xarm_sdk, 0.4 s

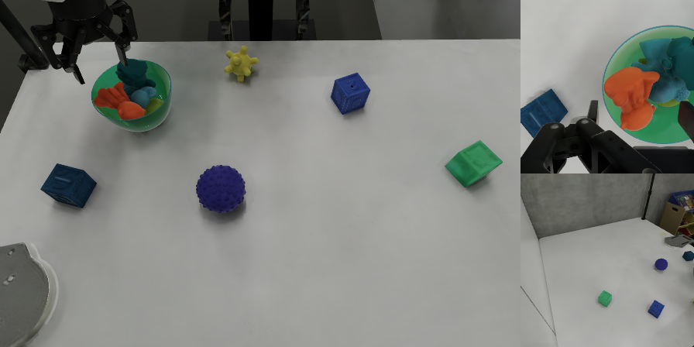R 489 -299 148, 9 -12 -99, -63 76 -15, 75. Camera 915 -34 567, -47 0 -88, 2 100 -1
arm.set_servo_cartesian([488.6, -298.7, 148.0, -171.3, -0.6, -140.5])
arm.set_gripper_position(730)

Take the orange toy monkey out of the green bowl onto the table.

arm.set_servo_cartesian([495.3, -302.5, 148.4, -171.2, 0.1, -140.0])
arm.set_gripper_position(729)
